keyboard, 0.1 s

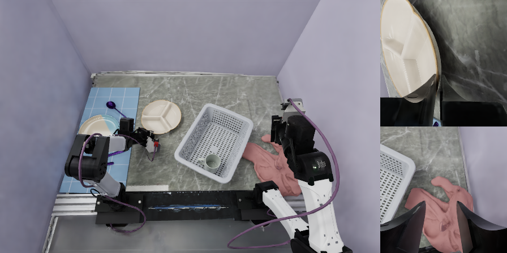R 352 653 377, 21 47 86, 96 -25 -11, 45. L -175 938 509, 67 60 44, -19 71 -68, 6. Camera 970, 2 86 50, 100 -2 0

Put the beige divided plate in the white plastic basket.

L> r16 s1 i1 x6
